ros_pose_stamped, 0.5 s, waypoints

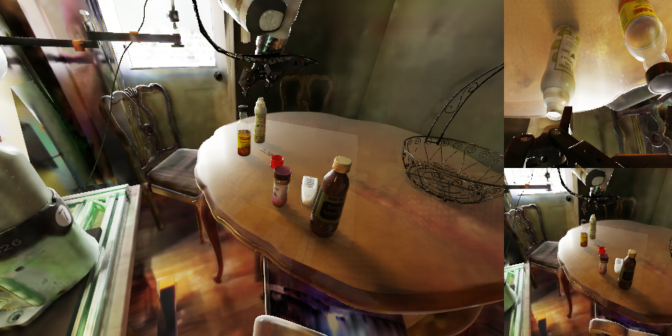R 549 398 243, -7 45 -89, -98 -22 -3, 88. Camera 257 -315 414, 31 78 -55, 93 -36 1
pose: {position: {x: 0.5495, y: 0.3975, z: 0.2431}, orientation: {x: -0.760, y: 0.605, z: 0.175, w: 0.158}}
gripper: {position: 0.0884}

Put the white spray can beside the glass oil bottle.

pose: {position: {x: 0.6001, y: 0.4301, z: 0.2411}, orientation: {x: -0.767, y: 0.613, z: 0.149, w: 0.116}}
